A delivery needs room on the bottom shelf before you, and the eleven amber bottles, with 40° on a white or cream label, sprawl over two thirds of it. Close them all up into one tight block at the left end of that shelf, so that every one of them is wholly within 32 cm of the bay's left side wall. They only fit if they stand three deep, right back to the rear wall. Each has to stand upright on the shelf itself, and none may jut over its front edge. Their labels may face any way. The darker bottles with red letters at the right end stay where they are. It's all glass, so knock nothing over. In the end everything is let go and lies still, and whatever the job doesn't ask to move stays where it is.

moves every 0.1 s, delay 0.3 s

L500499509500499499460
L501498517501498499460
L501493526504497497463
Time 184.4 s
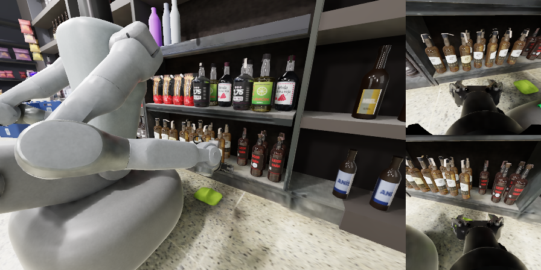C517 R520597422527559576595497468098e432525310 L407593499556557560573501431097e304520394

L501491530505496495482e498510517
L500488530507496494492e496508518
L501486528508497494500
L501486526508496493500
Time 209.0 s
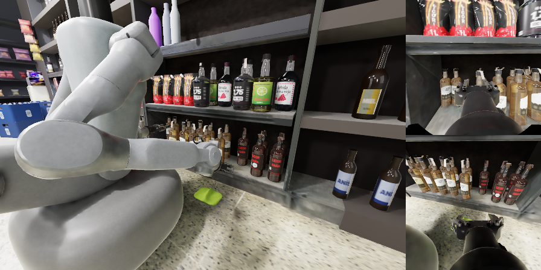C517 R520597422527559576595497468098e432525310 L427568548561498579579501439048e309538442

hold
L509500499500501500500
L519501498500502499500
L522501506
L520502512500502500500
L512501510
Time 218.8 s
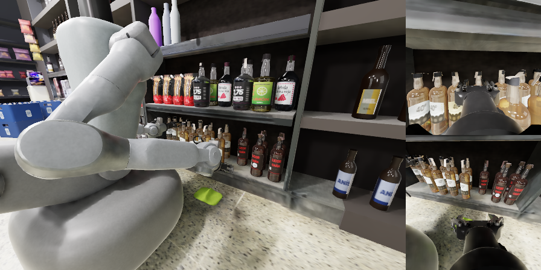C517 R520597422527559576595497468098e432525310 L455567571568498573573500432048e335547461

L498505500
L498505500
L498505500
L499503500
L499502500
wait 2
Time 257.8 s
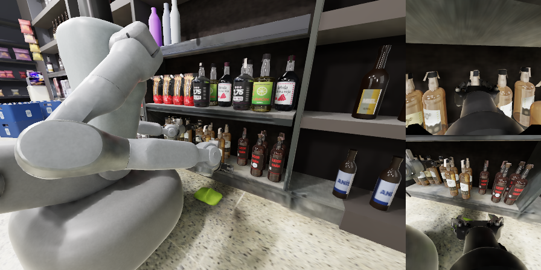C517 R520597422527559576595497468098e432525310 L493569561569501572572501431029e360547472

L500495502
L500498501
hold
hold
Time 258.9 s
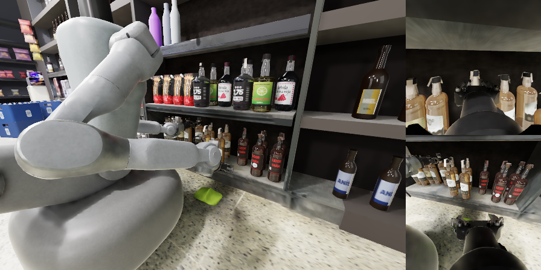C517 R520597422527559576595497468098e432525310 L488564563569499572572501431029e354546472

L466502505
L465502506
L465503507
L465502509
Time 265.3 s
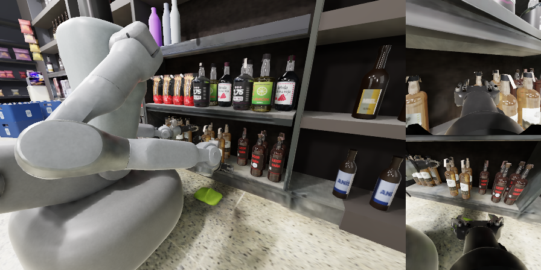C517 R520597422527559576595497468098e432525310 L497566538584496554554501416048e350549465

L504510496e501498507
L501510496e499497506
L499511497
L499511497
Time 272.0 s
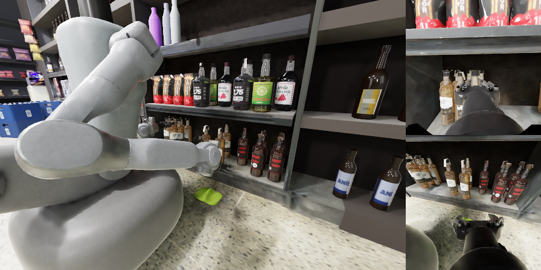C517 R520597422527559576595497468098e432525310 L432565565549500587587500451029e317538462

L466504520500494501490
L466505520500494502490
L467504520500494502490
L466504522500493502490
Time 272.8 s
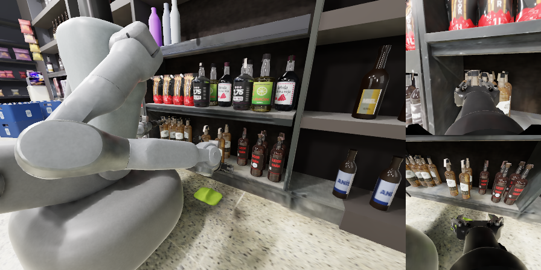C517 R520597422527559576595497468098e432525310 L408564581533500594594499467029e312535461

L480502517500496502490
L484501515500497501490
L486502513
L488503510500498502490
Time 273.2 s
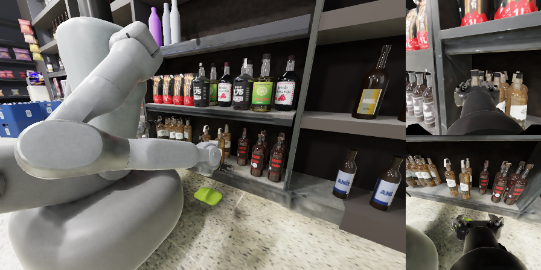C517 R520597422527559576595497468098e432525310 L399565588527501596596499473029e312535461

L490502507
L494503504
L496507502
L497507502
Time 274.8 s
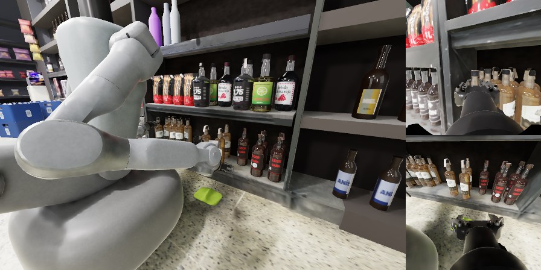C517 R520597422527559576595497468098e432525310 L395569592524501597597500476029e314536462

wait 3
L500500500500500500520
L500500500500500500520
L497502490500500500517
L494510478498500500505
L493509470
L494505467500500500500
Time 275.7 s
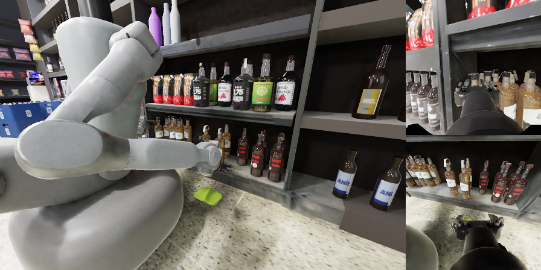C517 R520597422527559576595497468098e432525310 L395566591524498597597500476047e313535461

L503505465500502500500
L511507466499503501500
L520506468499504500500
L524508470498505500500
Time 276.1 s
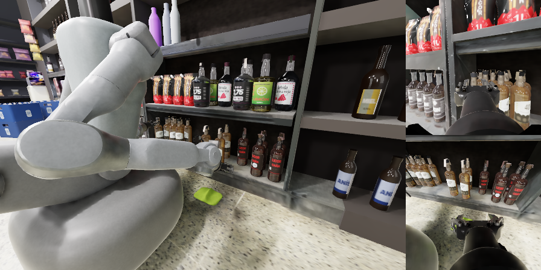C517 R520597422527559576595497468098e432525310 L394566579525497597597500475048e309534456

L526509471498506500500
L526509473498505501500e505507487
L527510474498505501500e507508487
L527508475498505500500
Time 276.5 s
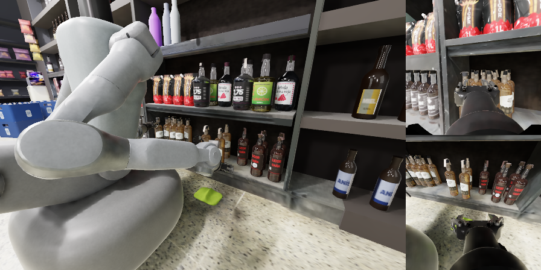C517 R520597422527559576595497468098e432525310 L403566568532496595595500468048e308535452

L528508475498506500500
L530508475498506500500
L530507476498506501500
L530507476498506501500
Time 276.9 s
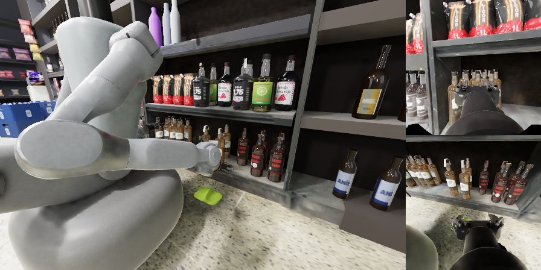C517 R520597422527559576595497468098e432525310 L414566559540496592592501460048e310537450

L530507476498506500500
L530507476498506500500
L530507476498506501500e510509491
L530506476498506501500e511509490
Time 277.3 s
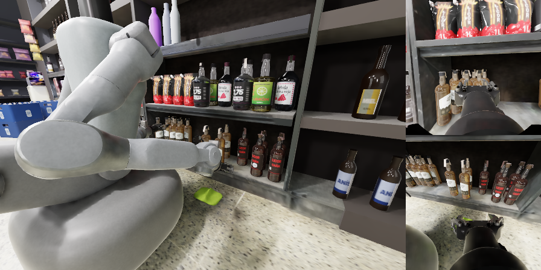C517 R520597422527559576595497468098e432525310 L427566550547497588588501453048e313539448

L528506476498505500500
L529507476499506500500
L530507476499506501500
L529508477498506501500
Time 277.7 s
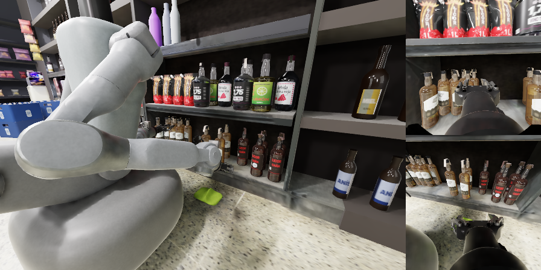C517 R520597422527559576595497468098e432525310 L438566542554497584584501446048e317542446

L530508476498506500500
L529507476498506501500
L530508476498506501500
L530506476499506501500e515508493
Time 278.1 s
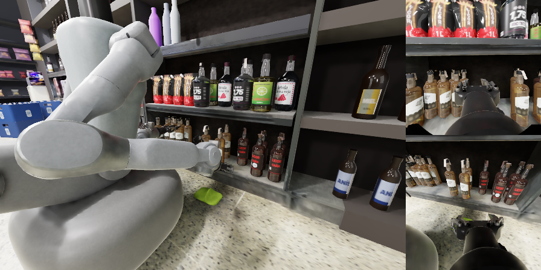C517 R520597422527559576595497468098e432525310 L451566533561496579579500439048e321545446

L530508475499506501500e515508492
L529508476498505501500
L530508476498506501500
L530506476498506501500
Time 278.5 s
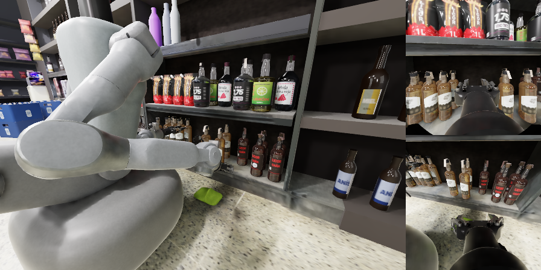C517 R520597422527559576595497468098e432525310 L463566524568496573574501432048e327548445

L530508477499506501500
L530507477499506501500
L518508485498504501500
L515506488498503501500
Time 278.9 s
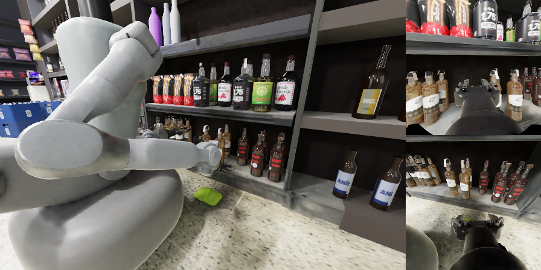C517 R520597422527559576595497468098e432525310 L473566517573497569569501427048e332550444

L517507488499503501500
L518506486499503501500
L514508489499502501500
L508507492e504500507
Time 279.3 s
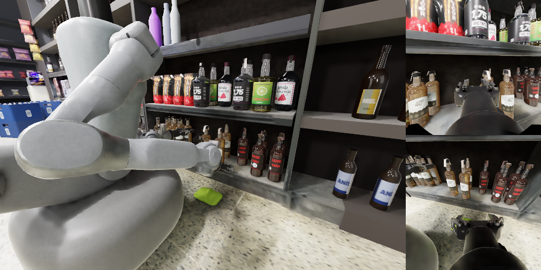C517 R520597422527559576595497468098e432525310 L482566512577497564564501423048e337551445

L507507493498502501500e502499510
L508507494
L508506493
L508507493499502501500
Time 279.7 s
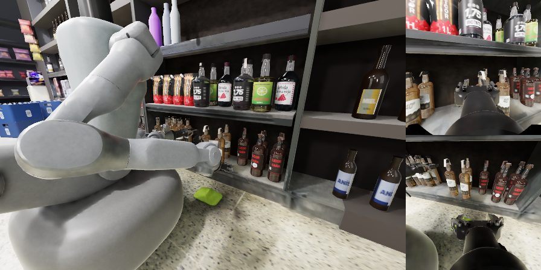C517 R520597422527559576595497468098e432525310 L486567510578497562562500422048e340552446

L508507494
L508506494
L506506493e503499508
L503507495e500499509
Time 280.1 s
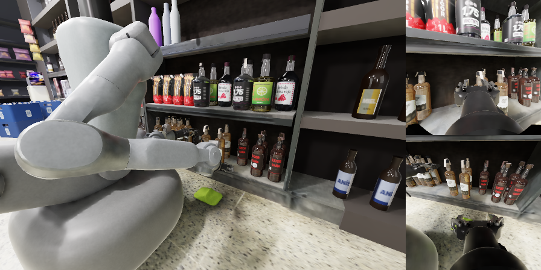C517 R520597422527559576595497468098e432525310 L489567509579497561561501421048e341552448

L501507497
L500507496
L500507497
L500507497
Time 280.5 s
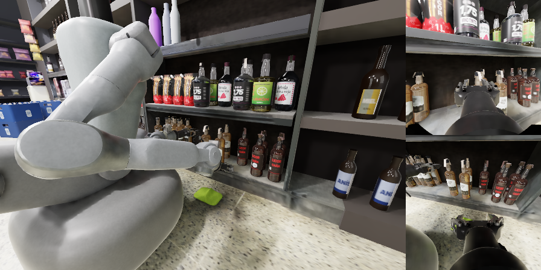C517 R520597422527559576595497468098e432525310 L491566508579497561561501421048e342552450

L500505498
L500503498
L500502499
hold
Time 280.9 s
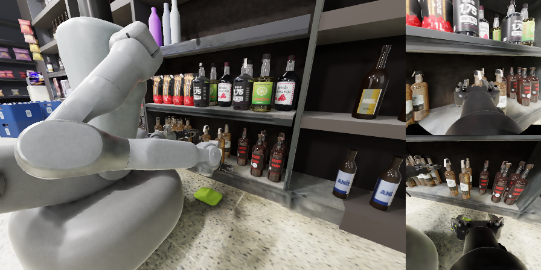C517 R520597422527559576595497468098e432525310 L491568507579498561561500421048e343552450

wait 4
L510501500500502500500
L520501500
L526499509
L525501513
L518501513e517498517
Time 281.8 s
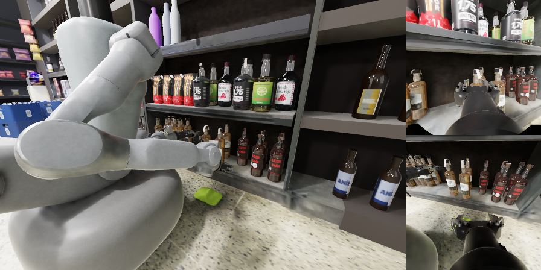C517 R520597422527559576595497468098e432525310 L494569507580498560560500420048e345552451

L514501512e513497518
L513499510
L511499509
L508499506
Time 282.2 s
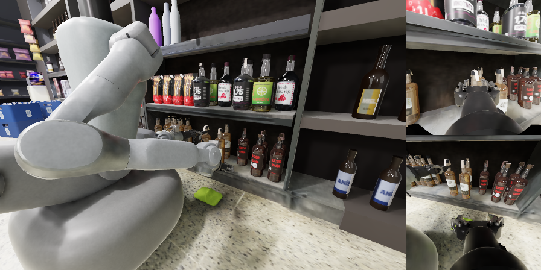C517 R520597422527559576595497468098e432525310 L503569511580498559559500420048e353553455

L504498504500501500460e502497510
L502498502500501500460e500497509
L501497502501500500465
L501497501501500500472
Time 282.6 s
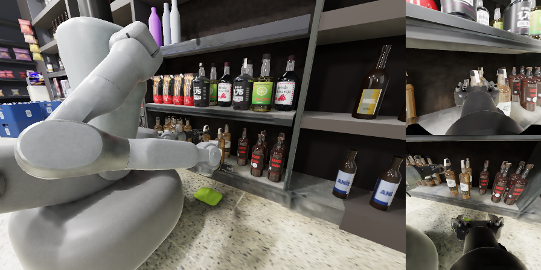C517 R520597422527559576595497468098e432525310 L506570513581499559559500419036e356552458

L501497501501500500472
L501497501501500499472
L500492501
L500488501
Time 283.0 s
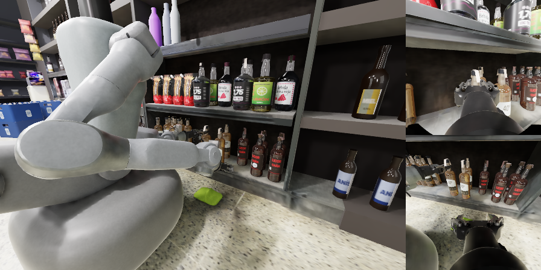C517 R520597422527559576595497468098e432525310 L506570514581499559559500419029e356552459

L501484501
L501481501e498497510
L502481501e499497510
L504482501501501497490
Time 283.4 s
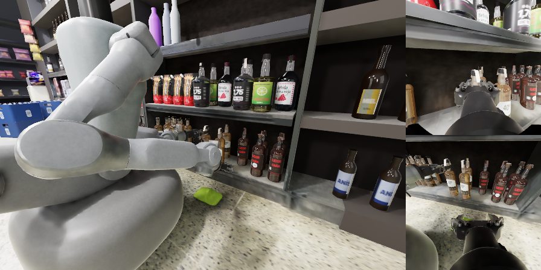C517 R520597422527559576595497468098e432525310 L505570514581501559559501419029e356552460

L504483501501501497490
L503484501502500497490
L504483501502500497490
L504483502501500497490
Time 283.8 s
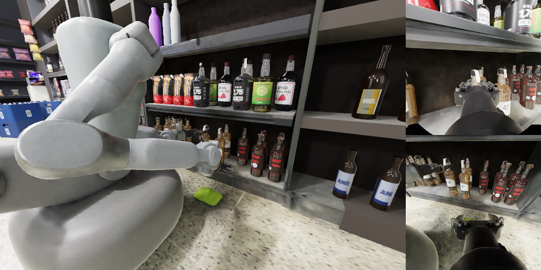C517 R520597422527559576595497468098e432525310 L505570514581502559559501419029e355551462

L503487501501500497490
L501492501
L500497501
L500499502
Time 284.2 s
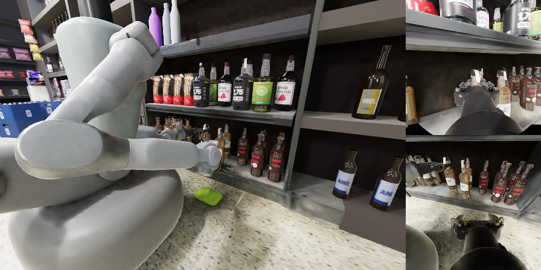C517 R520597422527559576595497468098e432525310 L506566514581499559559500419029e355551462

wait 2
L493500505
L486500509499499501490
L476500516499497501490
L472501517499497501490
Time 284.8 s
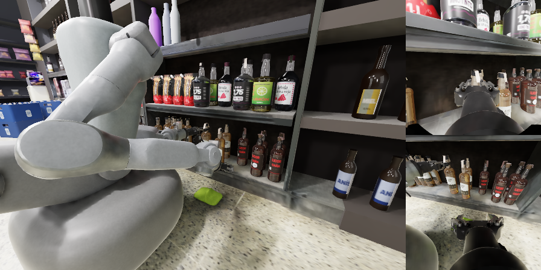C517 R520597422527559576595497468098e432525310 L505565514581499559559501419029e354551462

L470502518499497501490
L470501518499497500490
L471501518499497500490
L471501518499497500490
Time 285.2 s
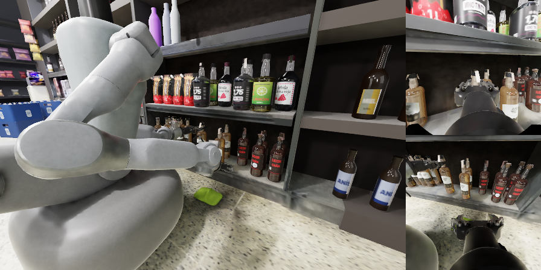C517 R520597422527559576595497468098e432525310 L495565522579500562562501421029e347549464

L471500518500497500490
L471500518500497500490
L470501518500497500490
L470501518500497500490
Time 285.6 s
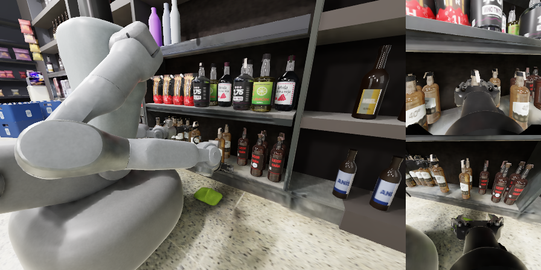C517 R520597422527559576595497468098e432525310 L483565529576501565565501424029e338546465

L470501518499497500490
L470501519499497500490e481494495
L470500519500497500490e482494494
L469501520500496500490
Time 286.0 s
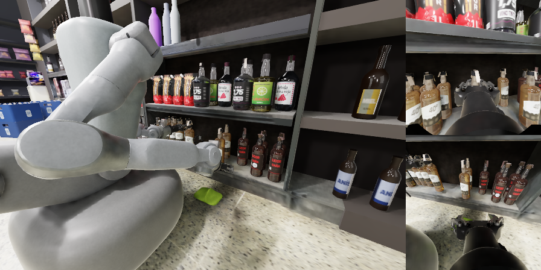C517 R520597422527559576595497468098e432525310 L471565537573501569569501427029e330543466

L469501520500497500490
L470501519500497500490
L469501520500497500490
L469501520500497500490
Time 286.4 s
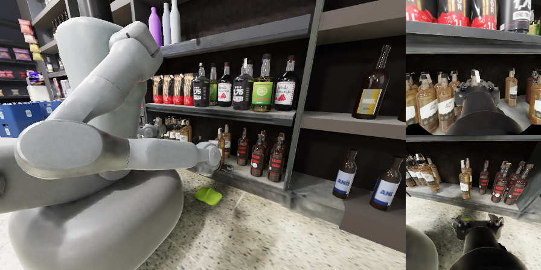C517 R520597422527559576595497468098e432525310 L460565545570501572572500430029e323540465

L469501520500496500490
L469501520500496500490e486492496
L469501520500497500490
L468501522500497501490
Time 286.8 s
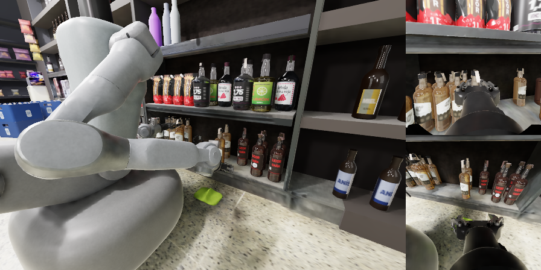C517 R520597422527559576595497468098e432525310 L448565553567500575575500433029e317536466

L468502523500496501490
L468502522500496500490
L468503522500497501490
L468503524500497501490
